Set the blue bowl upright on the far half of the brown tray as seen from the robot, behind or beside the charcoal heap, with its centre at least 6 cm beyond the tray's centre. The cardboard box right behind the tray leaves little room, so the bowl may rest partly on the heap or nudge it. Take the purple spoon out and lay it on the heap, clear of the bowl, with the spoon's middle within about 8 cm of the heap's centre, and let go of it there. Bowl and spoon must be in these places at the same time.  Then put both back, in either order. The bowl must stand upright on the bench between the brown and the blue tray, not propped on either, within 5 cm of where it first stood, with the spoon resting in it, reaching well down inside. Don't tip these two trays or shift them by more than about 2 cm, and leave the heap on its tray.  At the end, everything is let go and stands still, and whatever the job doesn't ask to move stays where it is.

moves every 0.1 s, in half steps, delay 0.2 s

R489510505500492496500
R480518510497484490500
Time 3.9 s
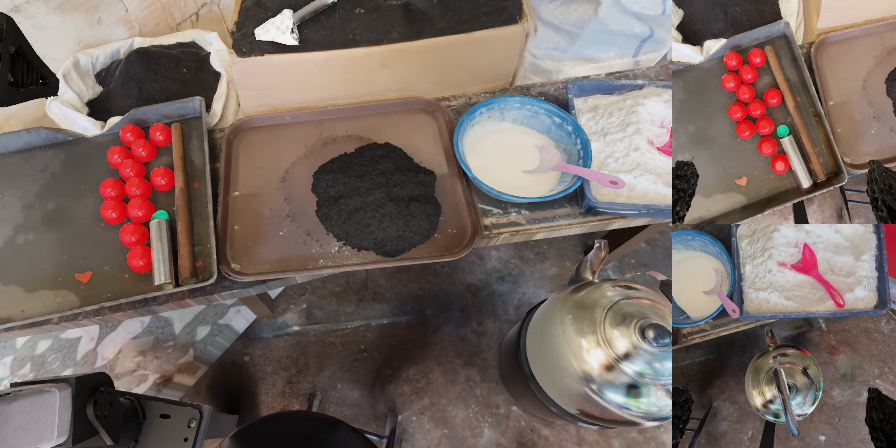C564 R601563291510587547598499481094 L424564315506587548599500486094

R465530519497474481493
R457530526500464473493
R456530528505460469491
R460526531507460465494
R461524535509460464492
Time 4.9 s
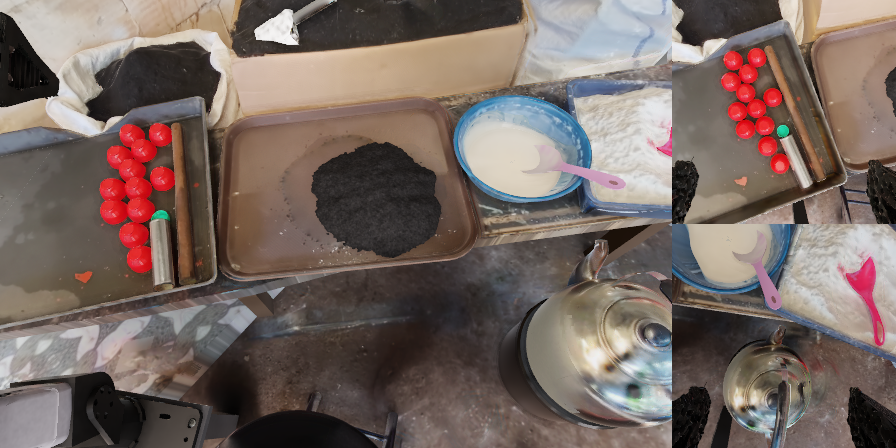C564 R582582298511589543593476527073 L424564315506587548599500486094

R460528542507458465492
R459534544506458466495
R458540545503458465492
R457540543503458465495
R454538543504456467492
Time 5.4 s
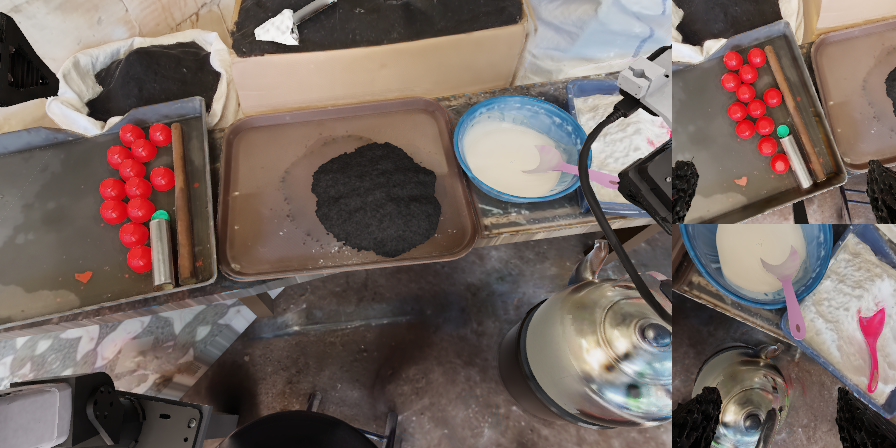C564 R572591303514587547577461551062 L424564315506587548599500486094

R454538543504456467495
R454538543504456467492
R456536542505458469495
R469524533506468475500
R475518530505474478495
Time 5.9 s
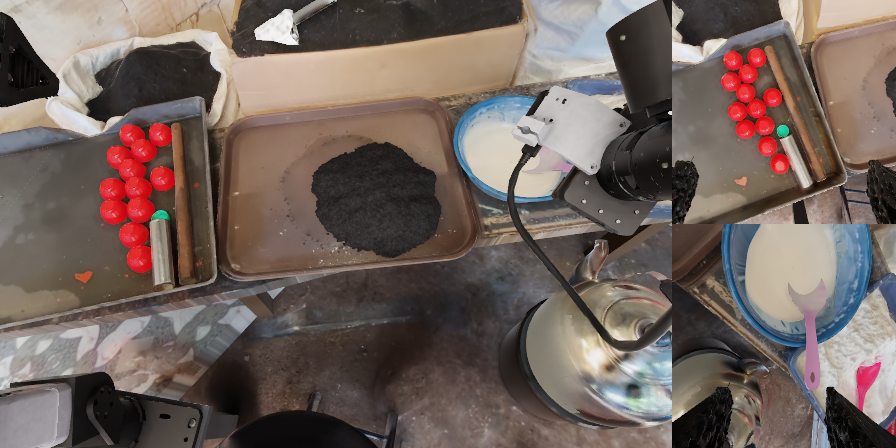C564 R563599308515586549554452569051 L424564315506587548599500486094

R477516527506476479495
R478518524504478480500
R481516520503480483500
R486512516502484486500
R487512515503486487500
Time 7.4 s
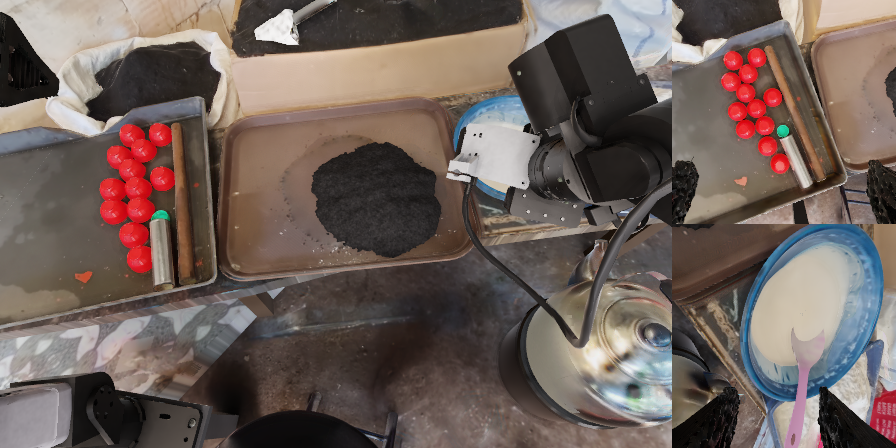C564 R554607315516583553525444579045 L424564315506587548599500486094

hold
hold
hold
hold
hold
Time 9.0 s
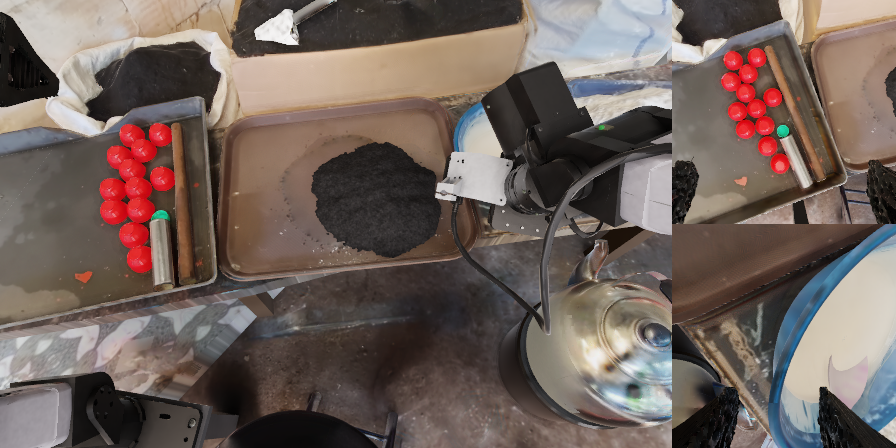C564 R555625317517588545522452585045 L424564315506587548599500486094

R505520511496502506500
R504520509496502506500
R504514507499502507500
R504508505499502507500
R505504502498502505500
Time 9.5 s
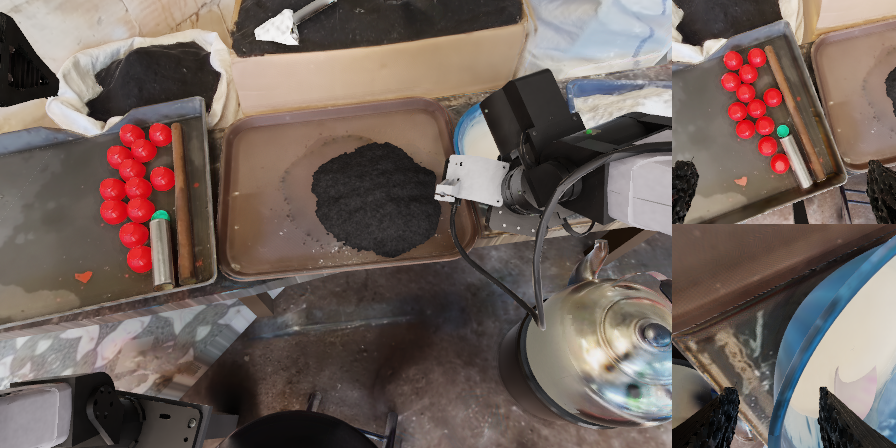C564 R555628319517588545522452585045 L424564315506587548599500486094

R505502502496502506500
R504504500496502506500
R505502502496502506500
R504502500
hold
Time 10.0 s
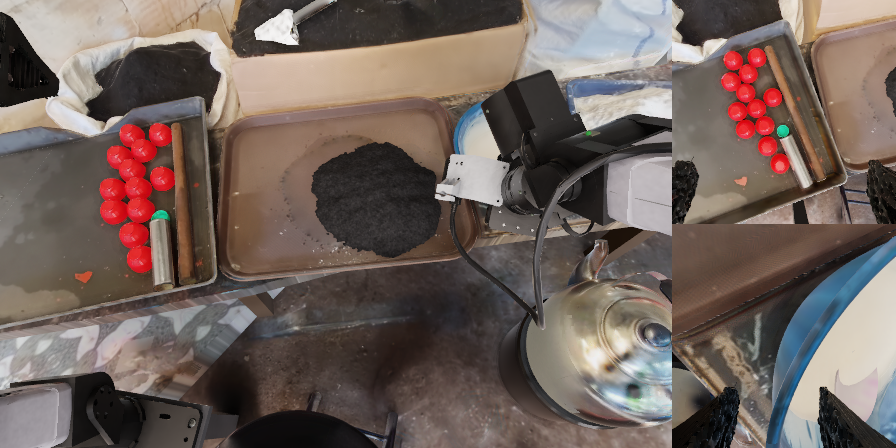C564 R555628319516588545524453585045 L424564315506587548599500486094

hold
hold
R500498500500500500460
R500498500500500500460
R500498500499500498476
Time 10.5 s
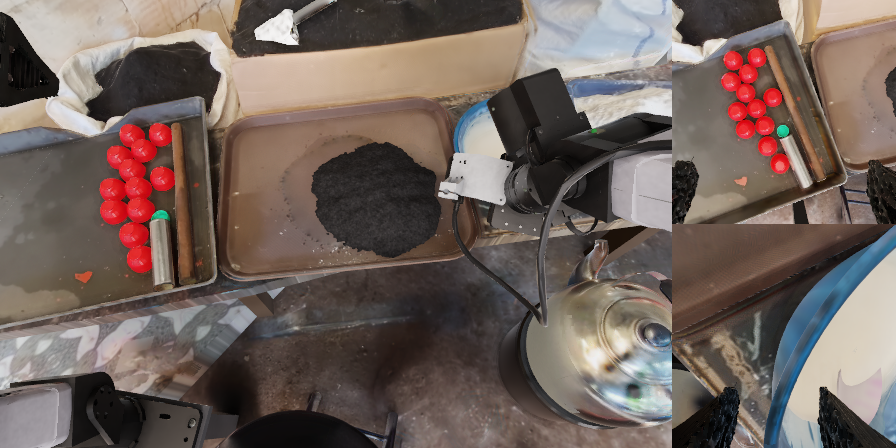C564 R556629319515589544524454585025 L424564315506587548599500486094

R500498500500500500492
R500498500500500500492
R500498500500500500492
R500470500
R498442501
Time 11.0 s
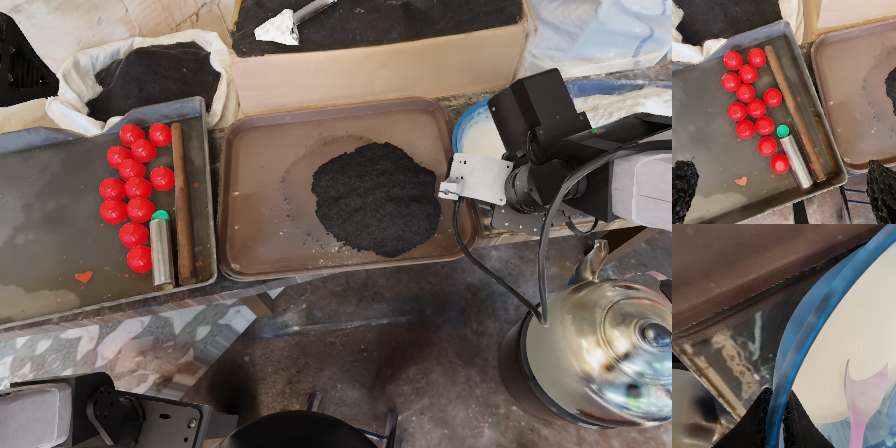C564 R556629319515589544524454585009 L424564315506587548599500486094

R496420502
R499402507
R499412516513502500492
R499424521518502500492
R499436521520502499492
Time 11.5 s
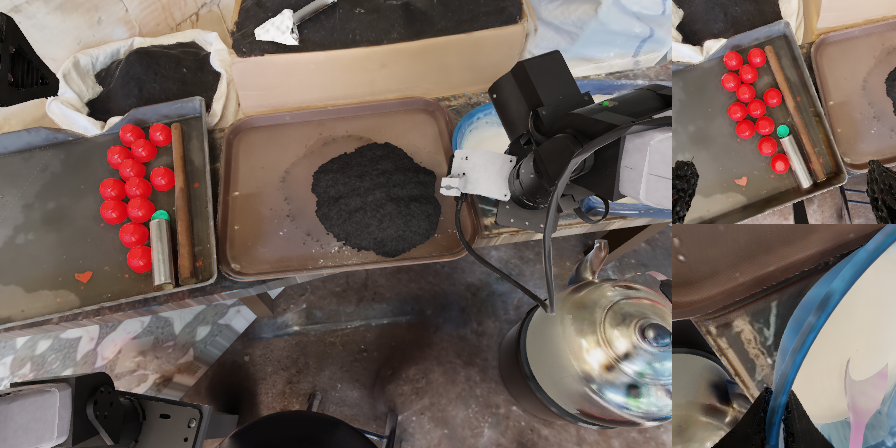C564 R555624316515592536523462589009 L424564315506587548599500486094

R500438522521502501492
R498436528523502502492
R496436533526502503492
R495438531525502501492
R498450528521502501492
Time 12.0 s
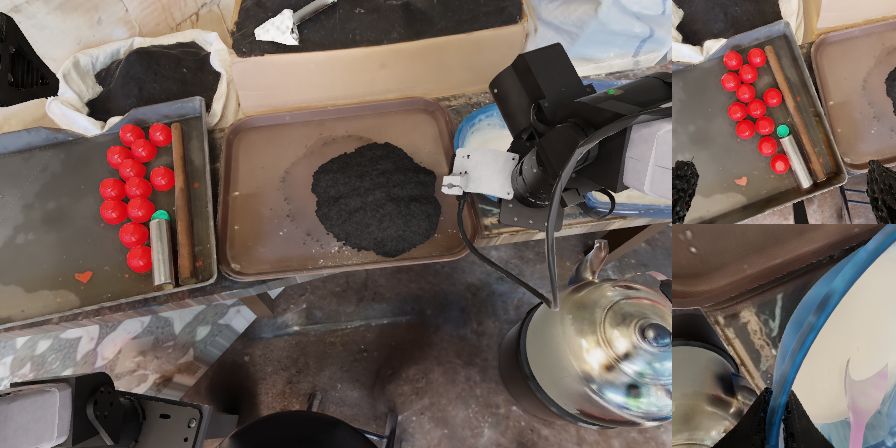C564 R555622316515593535523462590009 L424564315506587548599500486094

R502470521515502499492
R502492513508502498492
R501504506
R500506504
R497506504
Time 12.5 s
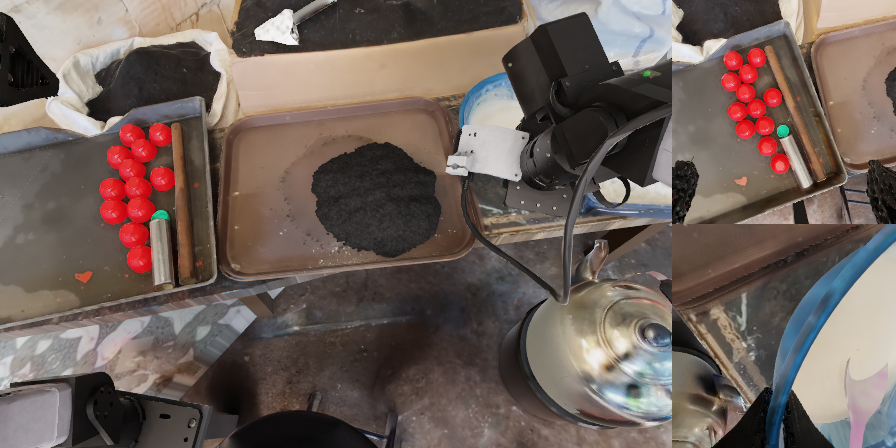C564 R556615319515589542524455586009 L424564315506587548599500486094

R498508501
R499508498
R500510496
R500510496
R502510495
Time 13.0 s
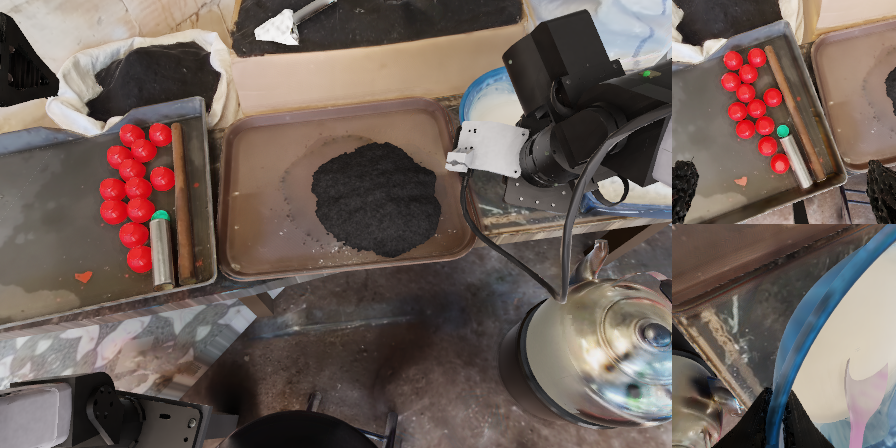C564 R555615320515588544525453585009 L424564315506587548599500486094

R502510495
R502508495
R500506496
R499504498
hold
hold
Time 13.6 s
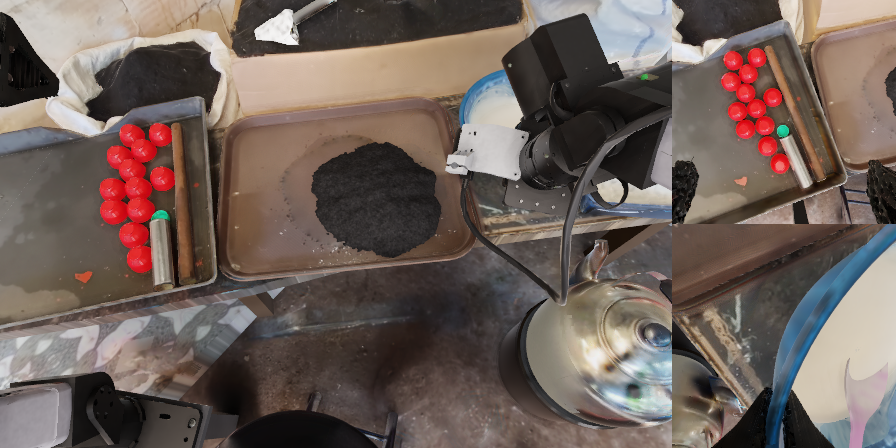C564 R556615319515589544524454585009 L424564315506587548599500486094

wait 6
R476502510
R450500520
R426498532498498501492
R413488540
R416482541
R451484526
R455488522498504496492
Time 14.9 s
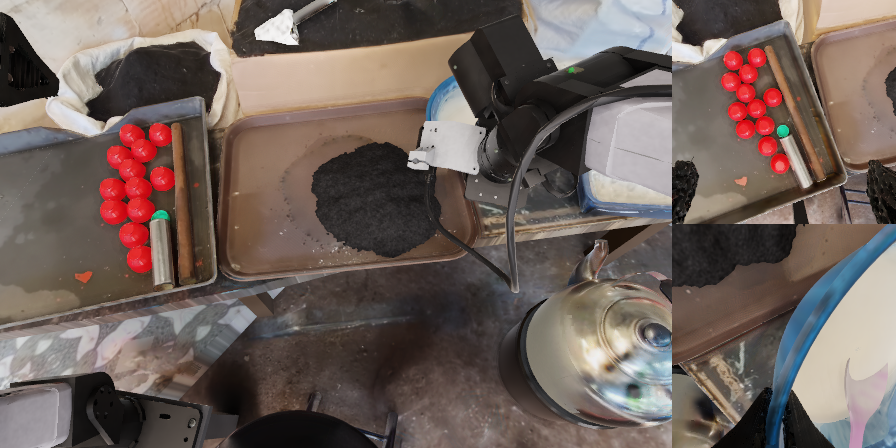C564 R541617325512589544523454586009 L424564315506587548599500486094

R453492518495504494492
R436492529496502493492
R450494520
R450496516
R455498518493502495492
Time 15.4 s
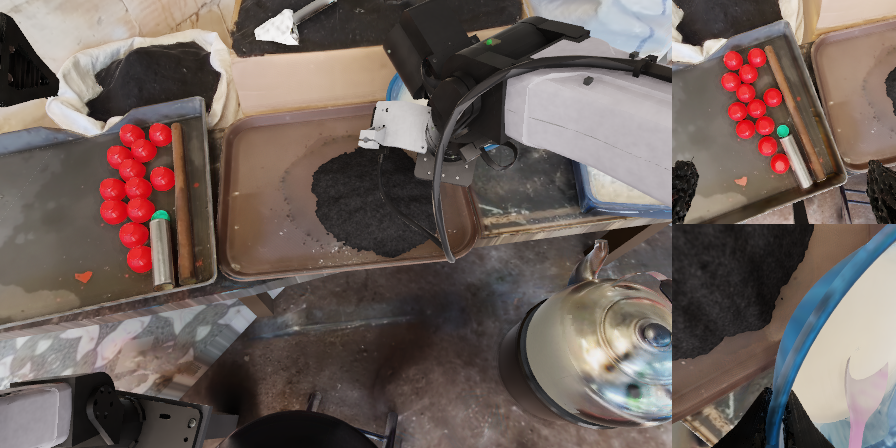C564 R528616331511588546522453585009 L424564315506587548599500486094

R450500525493504495492
R463500516494502496492
R481514503489502496492
R496524497485502496492
R500532500484502499492
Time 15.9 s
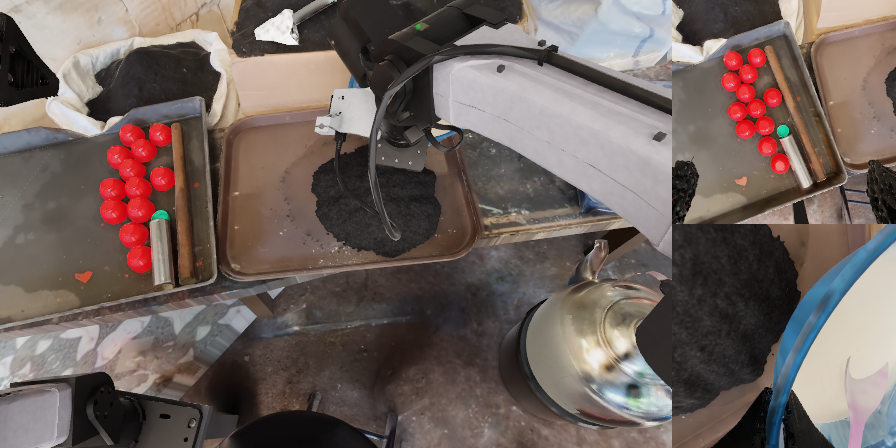C564 R517616336510589545523454586009 L424564315506587548599500486094

R498532501485502501492
R499528498486500503492
R500514500489500501492
R502510499492500502492
R504508500494502501492
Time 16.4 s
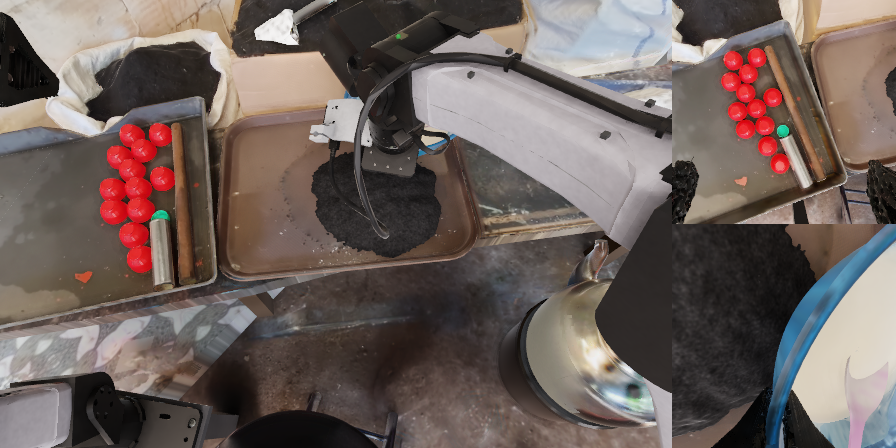C564 R515623336510591540523459588009 L424564315506587548599500486094

R506514499494502501492
R506520499494502501492
R506522499494500501492
R506522499494500501492
R506520499493500499492
R507518501493500499492
R507516501
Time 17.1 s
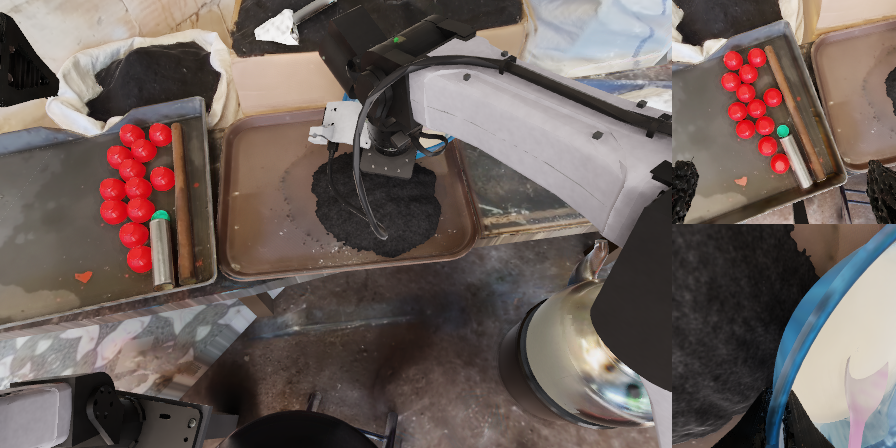C564 R515623336510591540523459588009 L424564315506587548599500486094

R507512501
R507506501
R506504499
R504504498
R500502496
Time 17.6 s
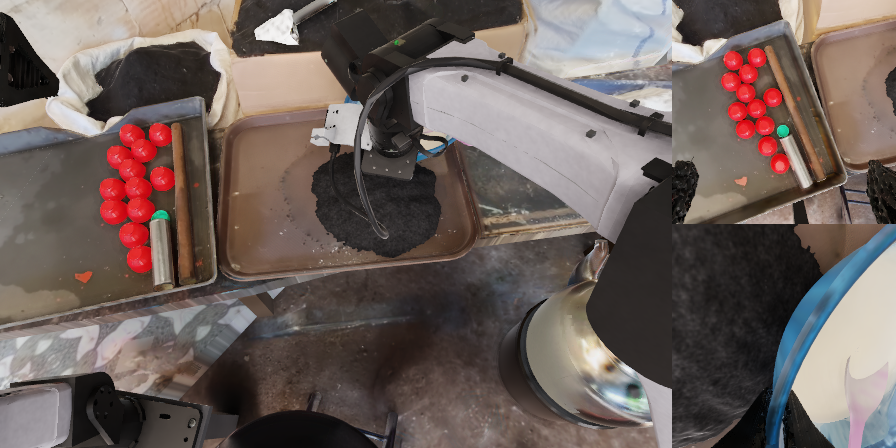C564 R516625337510592538524461589009 L424564315506587548599500486094

R499502494
R501500493
R501500493
R501500493
R501500493
R501502493
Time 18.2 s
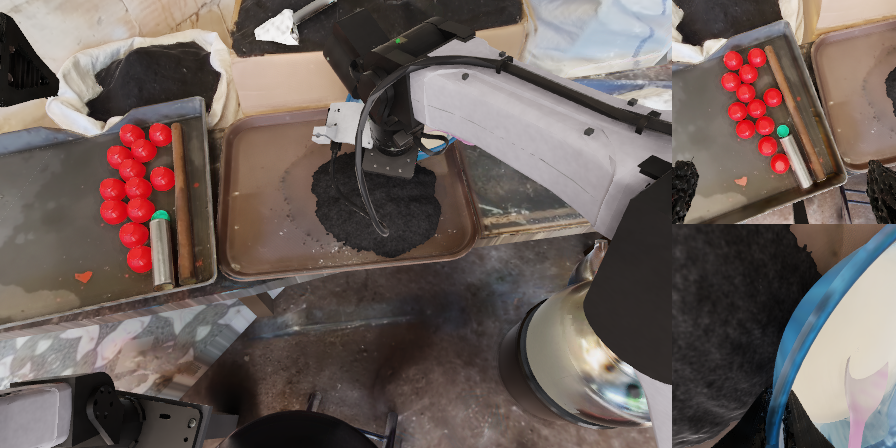C564 R516625337510592538524461589009 L424564315506587548599500486094

R502502495
R500500496
R500500496499500498534
R500500496499500498534
R500502496500500500525
R505506496
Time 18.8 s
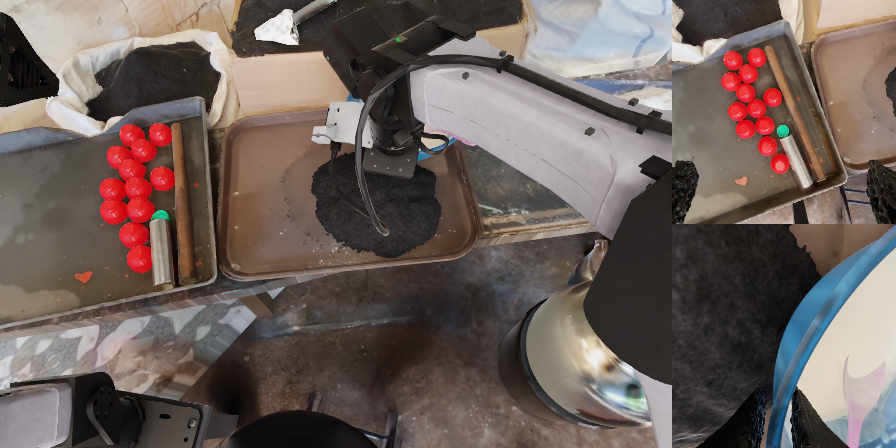C564 R516625337509592538524461589041 L424564315506587548599500486094

R505506496
R505506493
R504480485
R501450479
R507404474497506504500
R511360472500512509500
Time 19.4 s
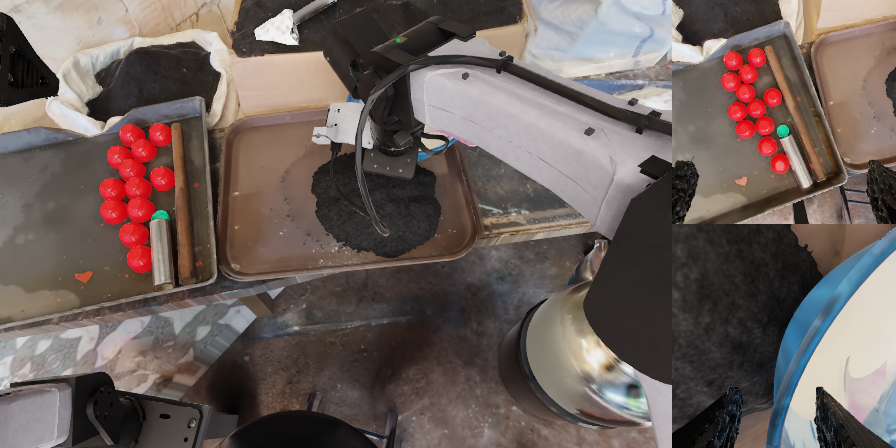C564 R516625336511592537523462589042 L424564315506587548599500486094

R526360481500522522500
R548388479493534530500
R563432483486540536500
R569462495484544539500
R563474500483546542500
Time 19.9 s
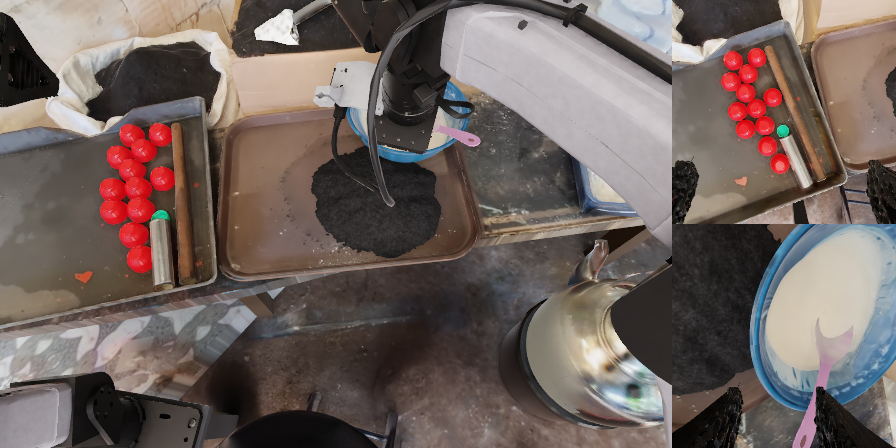C564 R521607334506594535536466587042 L424564315506587548599500486094

R554478496484544544500
R547478495484542545500
R541478493485540543500
R526476494491530536500
R517474494492526533500
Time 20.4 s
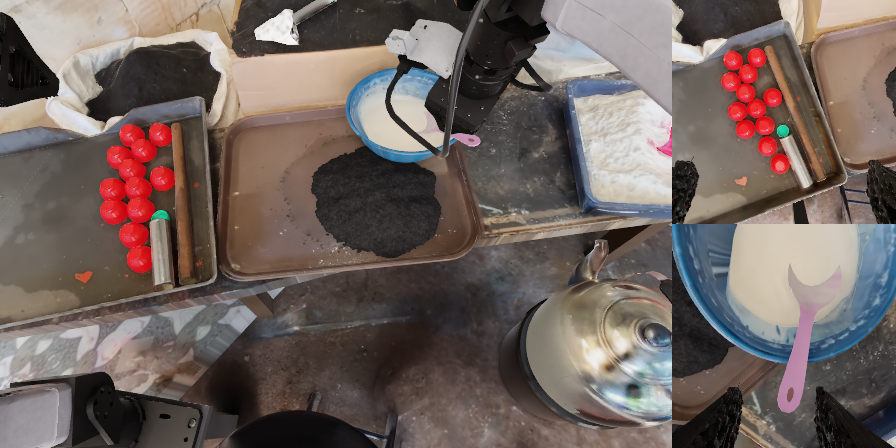C564 R535606337497596526561481577042 L424564315506587548599500486094

R512476492493522530500
R513476494494522529500
R515476495494520525500
R511474495497518521500
R505474496497516521500
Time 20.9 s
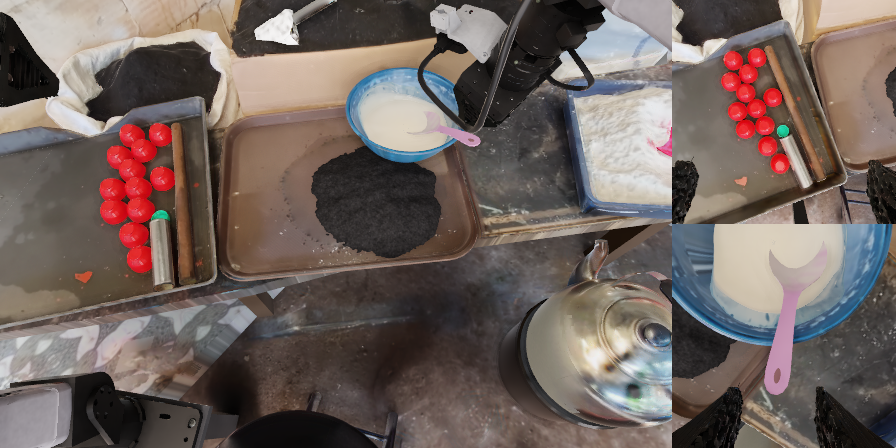C564 R541605337488597522574494567042 L424564315506587548599500486094

R505474496497514521500
R509474496497516521500
R509474496499514521500
R504474494499512516500
R496474493500508513500
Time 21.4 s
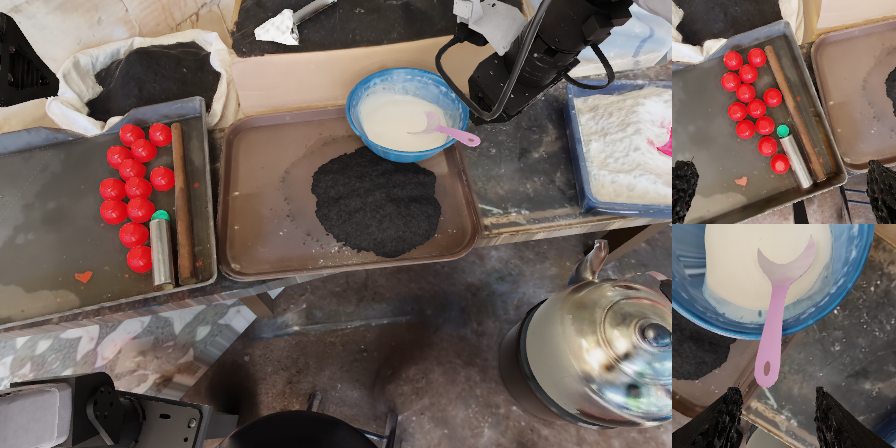C564 R545605338483596520580502560042 L424564315506587548599500486094

R491474495502506513500
R491474495502504513500
R494474496503504512500
R494476496503504510500
R496478497502504508500
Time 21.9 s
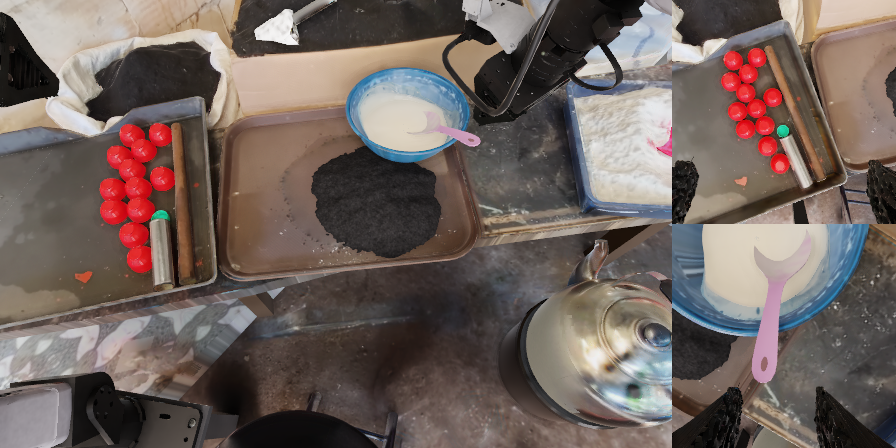C564 R545605338481596520581504559042 L424564315506587548599500486094

R499486498501504506500
R499494498
hold
hold
hold
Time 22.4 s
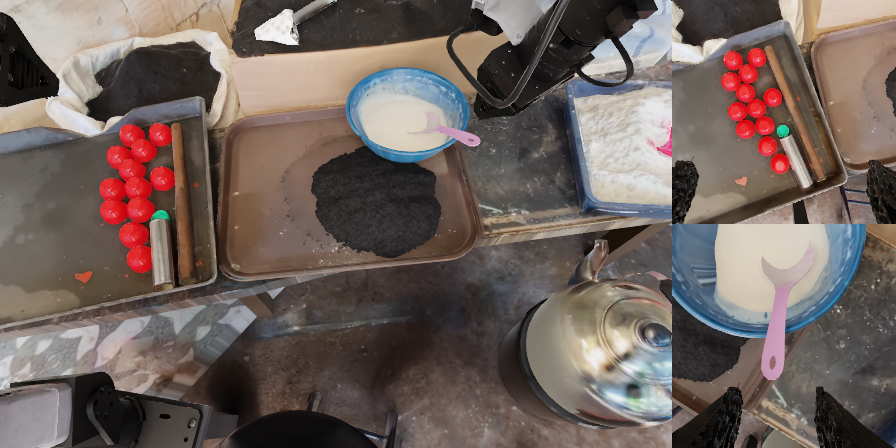C564 R544602337477595521582507557042 L424564315506587548599500486094

R496522497500504500500
R491542495502508499500
R487556500502512499500
R483552515509512500500
R479540526513510498500
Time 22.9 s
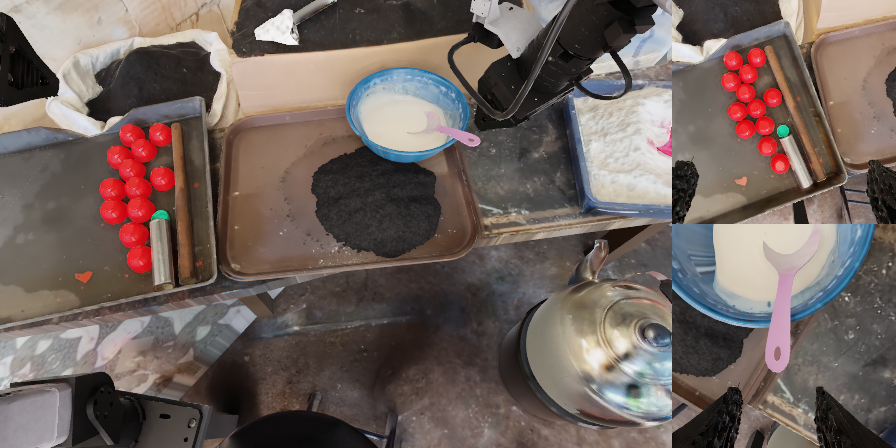C564 R545607334478596517584510553042 L424564315506587548599500486094

R477530527514508497500
R479518526514506497500
R483516524514504497500
R486514522512502497500
R486514522512500497500
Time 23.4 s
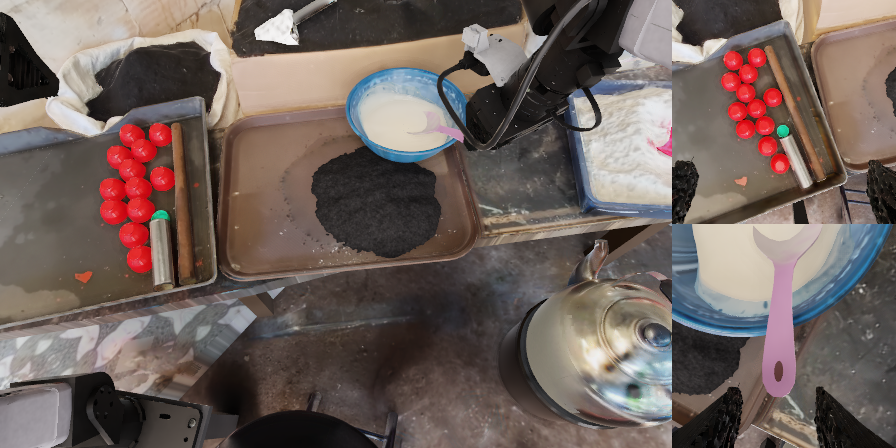C564 R543615334478596519587510548042 L424564315506587548599500486094

R485514523512498497500
R486520520509498496500
R486518518506498495500
R487516515506498495500
R489516514506498495500
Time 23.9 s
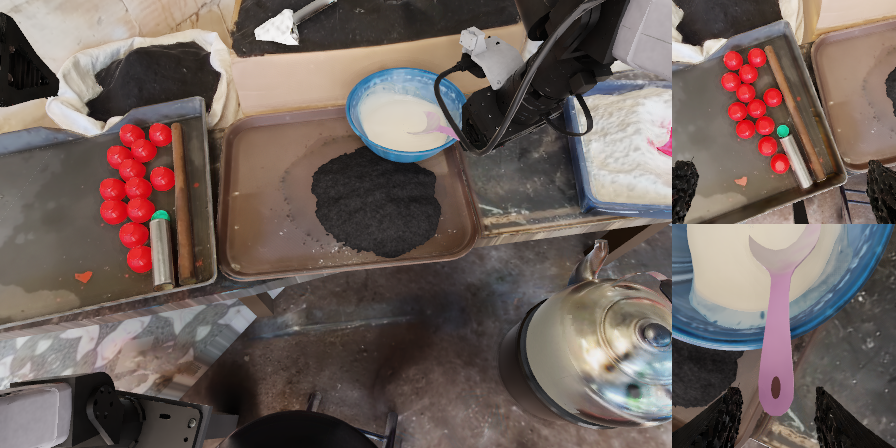C564 R543616336477595522587510548042 L424564315506587548599500486094

R489516514506498495500
R490518512504498494500
R490516512504498494500
R491516509502498495500
R495516509
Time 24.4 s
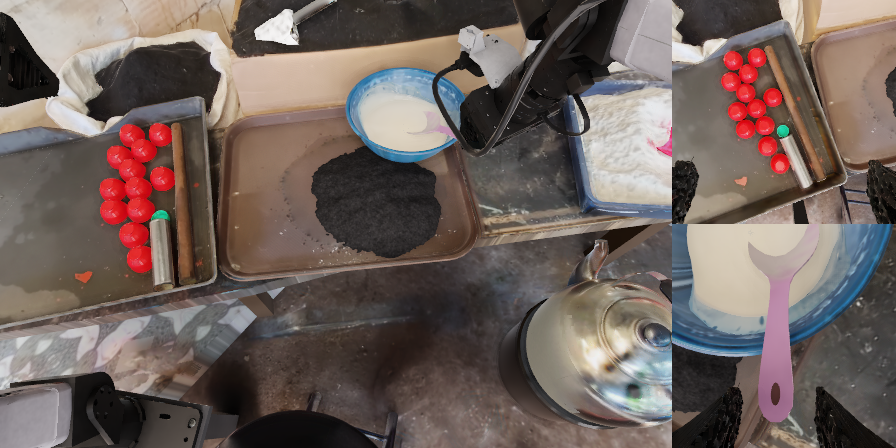C564 R542616336478595523587508548042 L424564315506587548599500486094

R501516506
R502516504
R501514502
R500510500
hold
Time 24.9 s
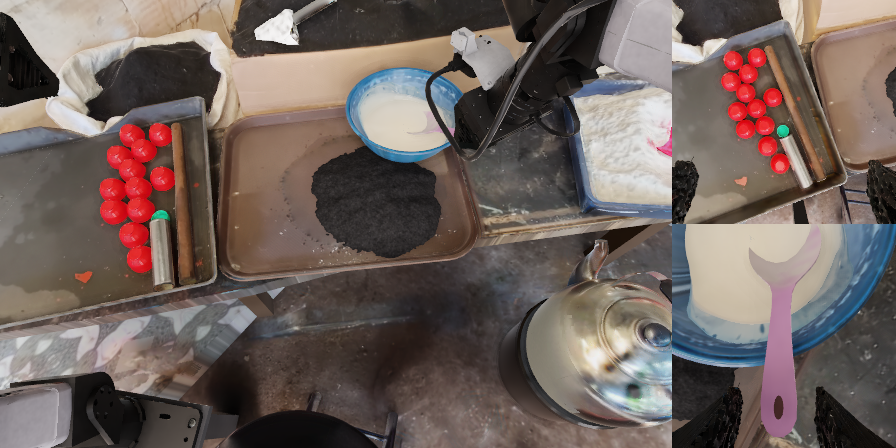C564 R541618337480595524587507549042 L424564315506587548599500486094

hold
hold
R500498500501500502460
R500498500501500502460
R500498500501500502480
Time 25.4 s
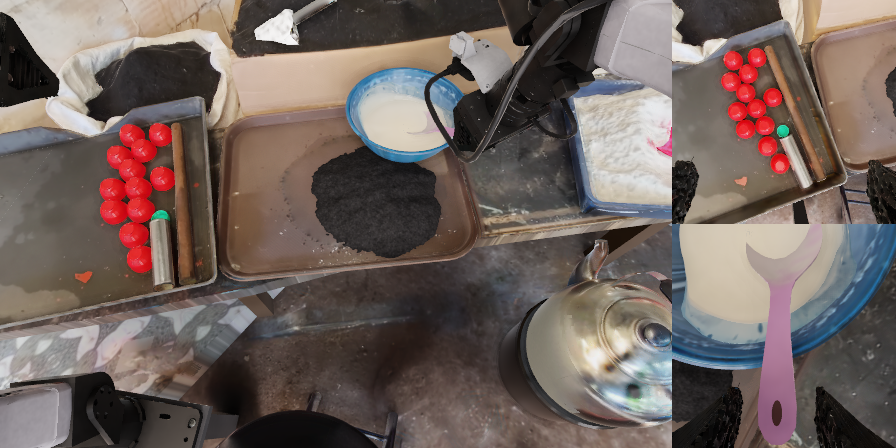C564 R541618337480595523587507549021 L424564315506587548599500486094

R500498500500500500482
R502498499500500500482
R502498499500500500482
R502488499508498503490
R502480499516498505490
R504460498527498509490
R505438496536496514490
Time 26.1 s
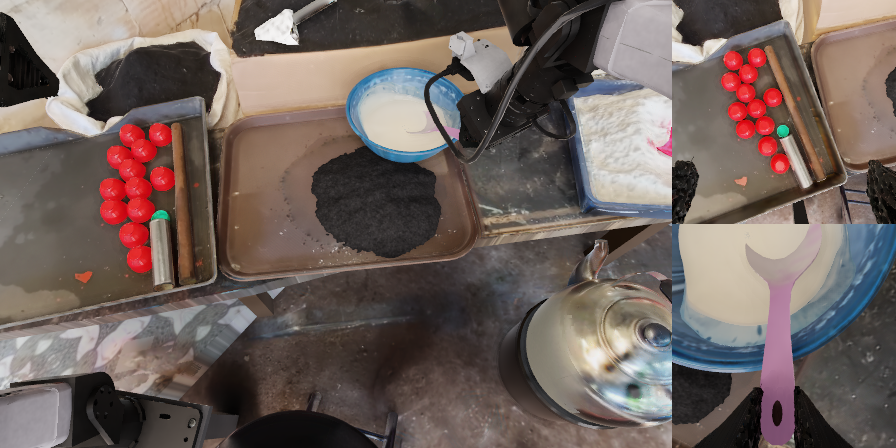C564 R541619338479594526587506549019 L424564315506587548599500486094

R502418499544494516490
R497404508552494519490
R495406518551494517490
R495416522546494517490
R496432524535494512490
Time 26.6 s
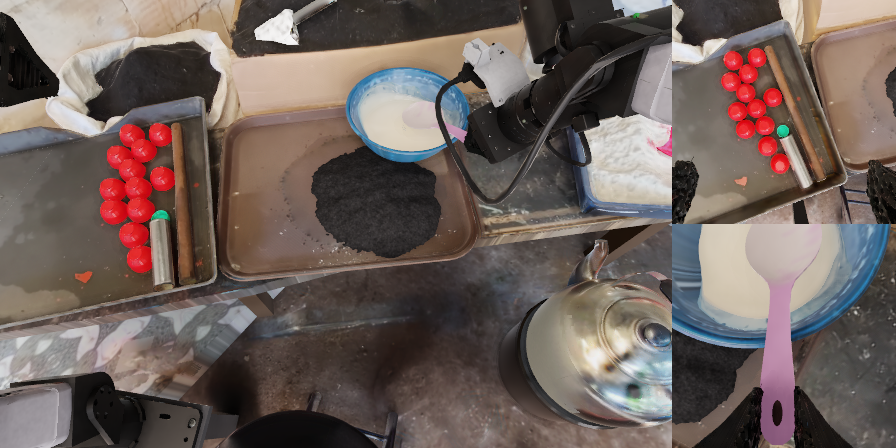C564 R542614334474587541587503550019 L424564315506587548599500486094

R499448521525494510490
R501454515519494506490
R503458510516494505490
R503462505513494505490
R503462505513496505490
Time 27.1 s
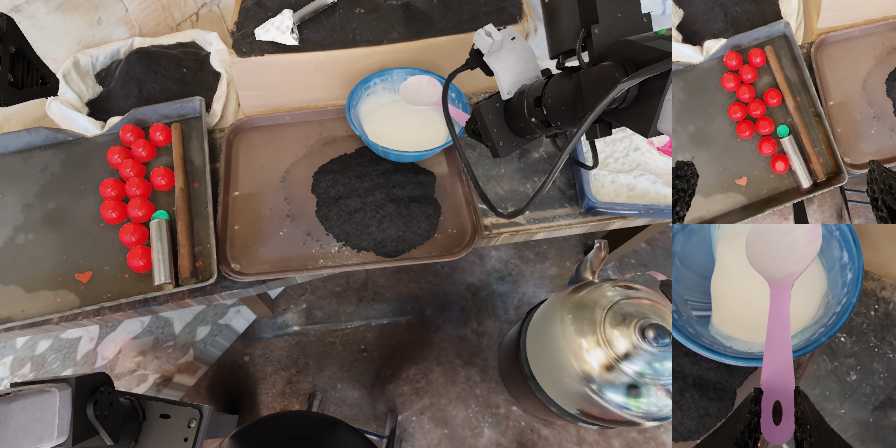C564 R541610336470582549586501551019 L424564315506587548599500486094

R503466505511496504490
R500474504508498503490
R499488503
hold
hold
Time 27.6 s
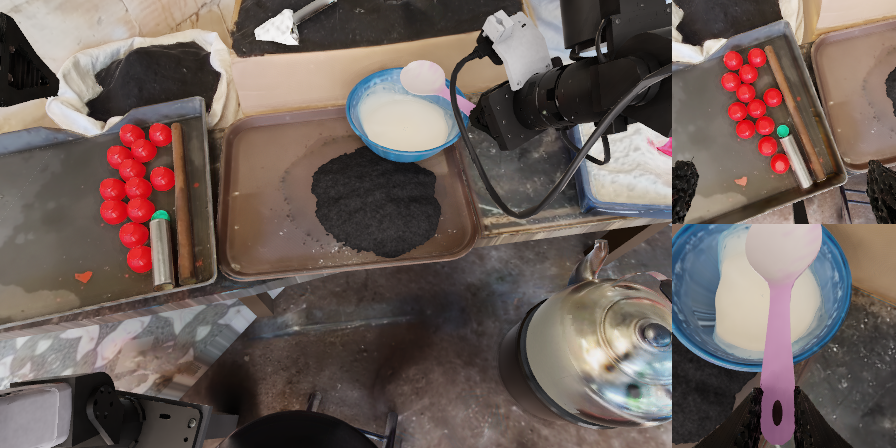C564 R541605337468579553585500552019 L424564315506587548599500486094

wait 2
R480502478503494501490
R461504457504488503490
R442504437504484503490
R426498431506478504490
R417496431507478505490
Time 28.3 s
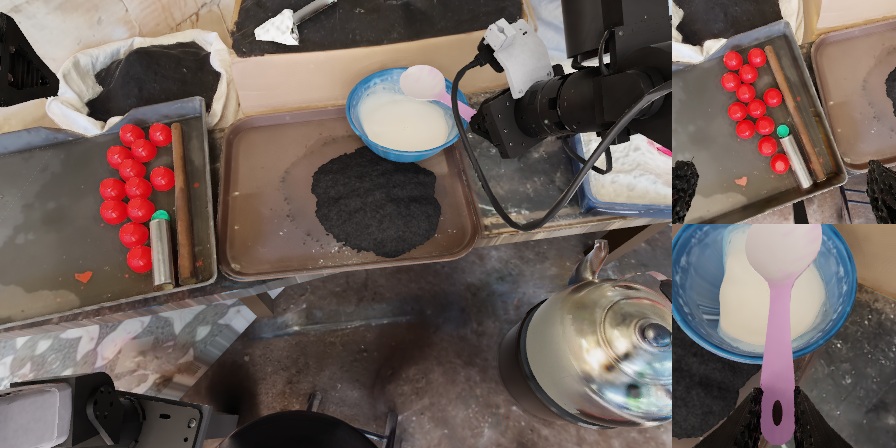C564 R540607332466578552584500555019 L424564315506587548599500486094

R440498451505484506490
R443504452505486506490
R441508449505486506490
R430510434505482506490
R442504450503486505490
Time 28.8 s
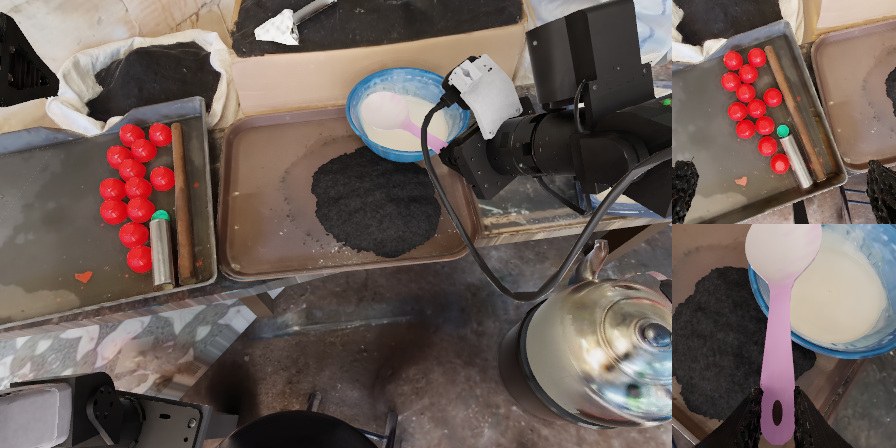C564 R529607321459576550577499564019 L424564315506587548599500486094

R454522465504490507490
R462546472504494507490
R464562468501494506490
R471562481500496504490
R479552502503498505490
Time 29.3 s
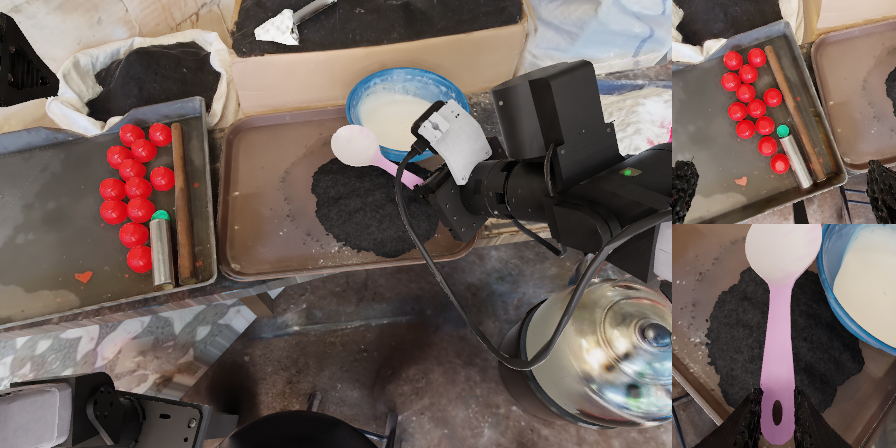C564 R521614310452574547569499572019 L424564315506587548599500486094

R485552510
R489562505
R492558502
R492550502
R492544502
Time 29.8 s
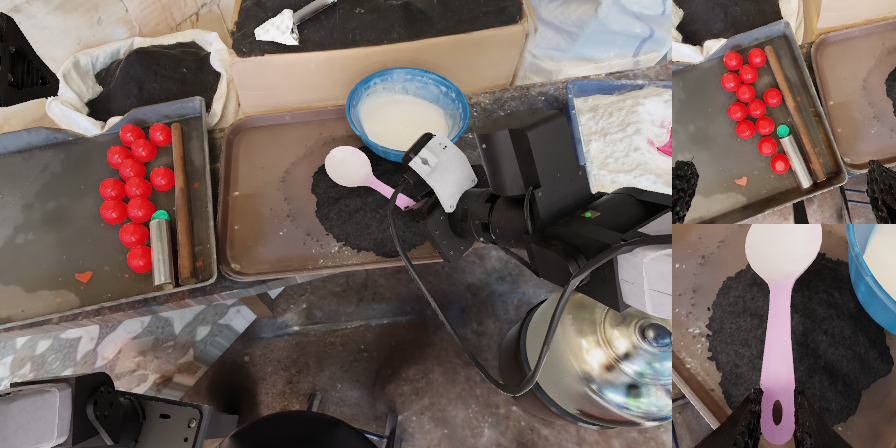C564 R520621311450572548568498573019 L424564315506587548599500486094

R493544499
R494546496493502499490
R495546494493502499490
R496548495493502499490
R497542495493502499490
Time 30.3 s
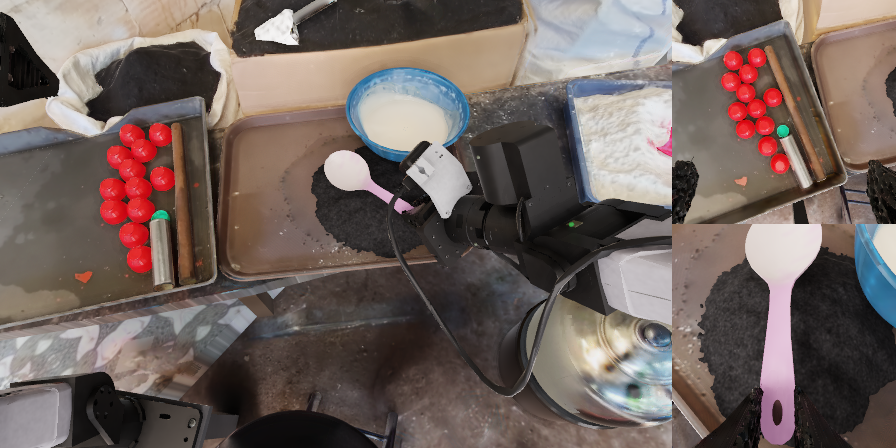C564 R519624312449571549568498573019 L424564315506587548599500486094

R497536495493502499490
R496530493493502499490
R495530494493502499490
R496532493490502498490
R498532492490502498490
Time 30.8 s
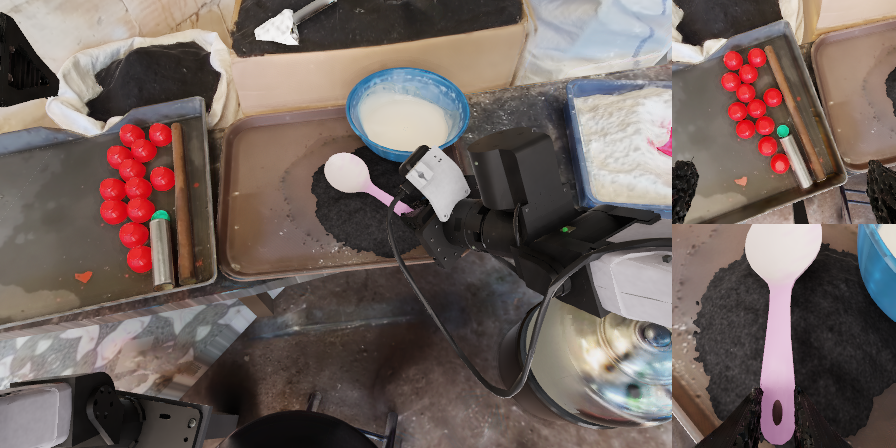C564 R519626312449570550568497573019 L424564315506587548599500486094

R499528494492502497490
R499516494
R498506496
R496502497
hold
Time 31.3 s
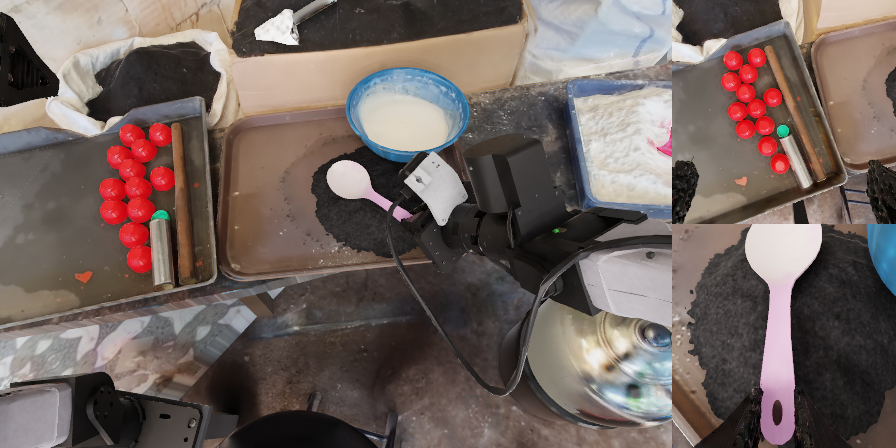C564 R519629311450572548569499572019 L424564315506587548599500486094

R497502499500500500520
R500502500500500500520
R503502501500500500517
hold
R502502499
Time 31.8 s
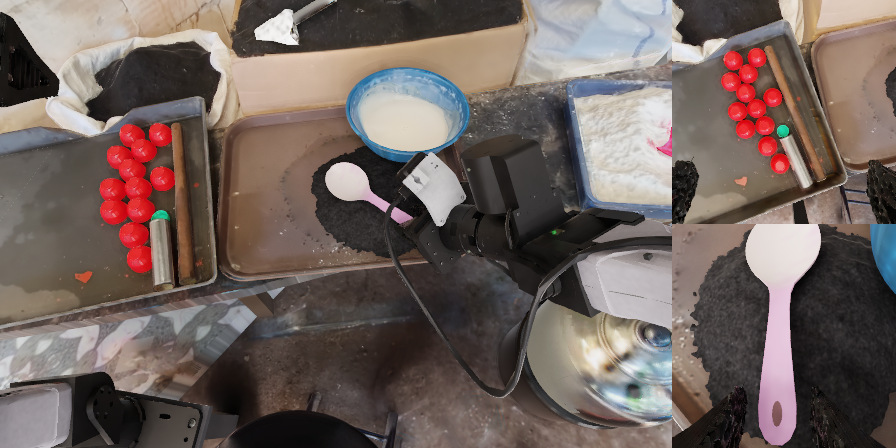C564 R518629311450572548569500573038 L424564315506587548599500486094

R502502499
R507474496501500502500
R512448492505500506500
R514424488508500507500
R514406482510498511500
R514428487506500508500
R513460489
R513488489
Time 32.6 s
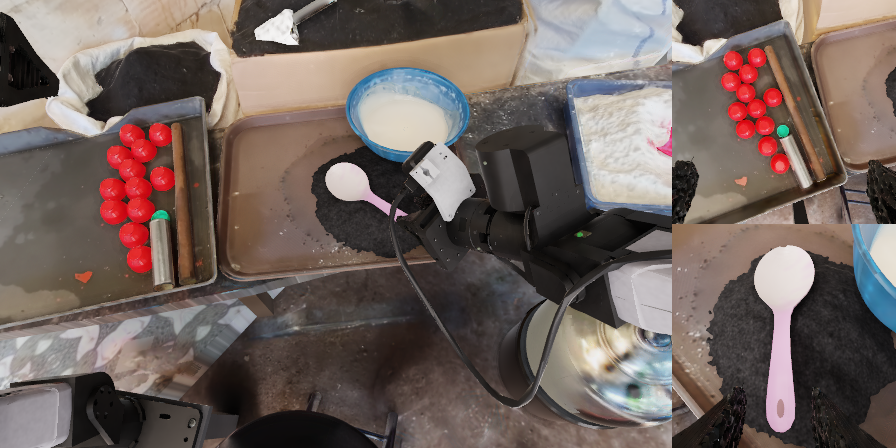C564 R519620310447567552569498573038 L424564315506587548599500487094

R511494490494500501500
R510490493
R511490495
R509488496
R504486498
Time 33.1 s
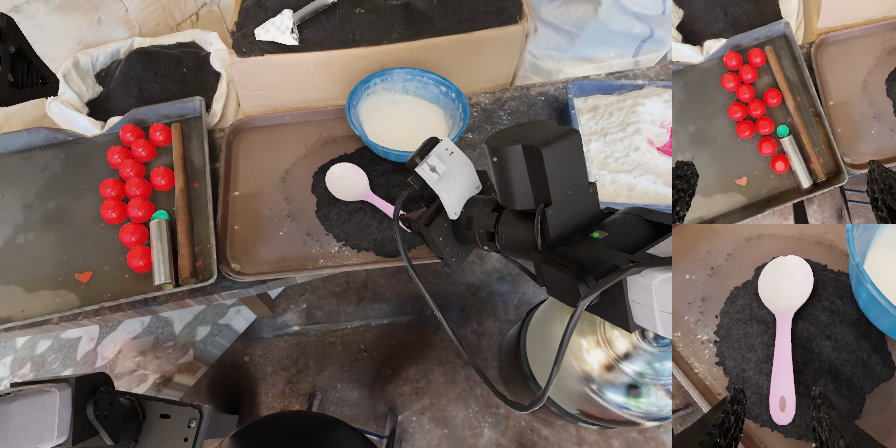C564 R520619309447568551569499573038 L424564315506587548599500487094

R499488498
R498492501
R499496503
R499496503
R500494504
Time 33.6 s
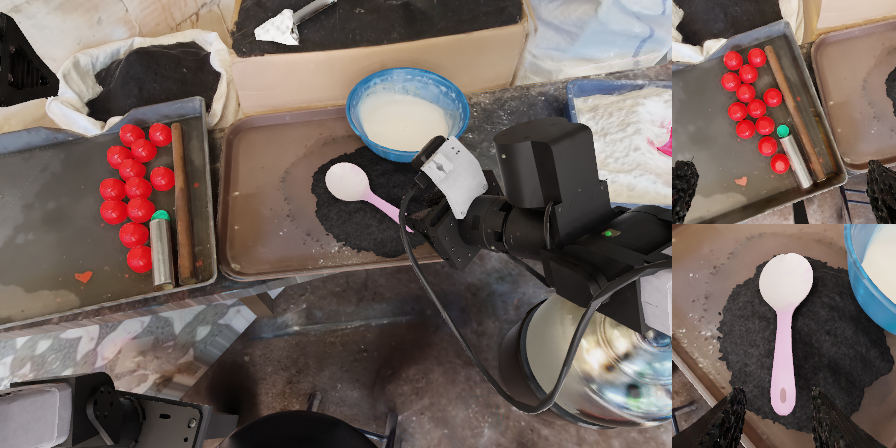C564 R520618308446568550568500573038 L424564315506587548599500487094

R500494504
R499494503
R497494504
R497494504
R499496503
R499496503
R499496503
R491512509
R486528516
R486528516
R483540520503498501500
R483540520
R480542519
R483542515
